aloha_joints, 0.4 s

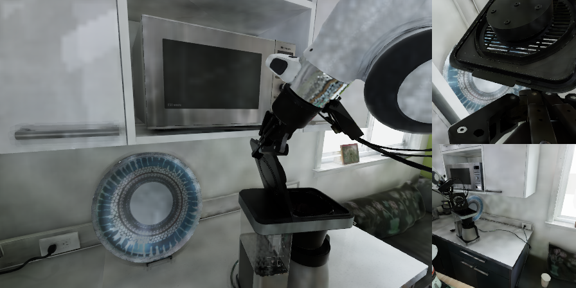R joints 14 -21 11 -113 -13 129 -32, 542 221 489, 62 3 -78, -69 49 -53, 0. Camera 215 536 603, 83 -51 -21, -52 -85 2
[0.244, -0.367, 0.186, -1.980, -0.221, 2.256, -0.567, 0.00]

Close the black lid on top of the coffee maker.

[0.264, -0.521, 0.084, -2.113, -0.158, 2.251, -0.682, 0.00]
